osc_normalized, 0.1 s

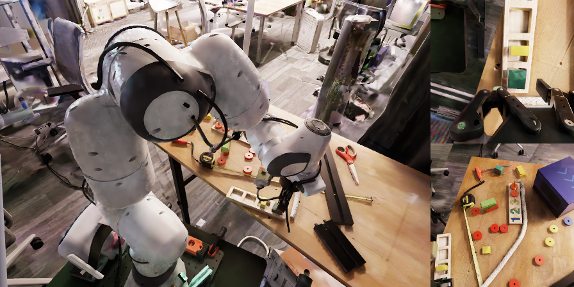R 354 -242 47, -1 11 -99, 100 9 0, 49. Camera -183 -295 781, 64 36 -68, 48 -88 -1

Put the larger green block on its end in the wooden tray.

[0.068, 0.149, 0.024, -0.040, -0.021, 0.061, -0.17]
